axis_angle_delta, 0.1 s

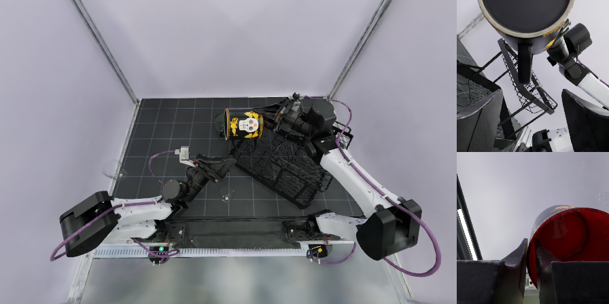R 310 -68 384, 55 84 2, -15 12 -98, 7. L 193 19 285, 66 -65 38, -60 -15 79, 68. Camera -111 15 856, 50 1 -87, -1 -100 -2

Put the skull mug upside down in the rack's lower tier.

right position: 0.0 0.0 0.3; rotation: 0.36 -0.91 0.19 0.9; gripper: 0.0
left position: 0.1 0.0 -0.2; rotation: 0.93 0.29 0.21 0.5; gripper: 6.8
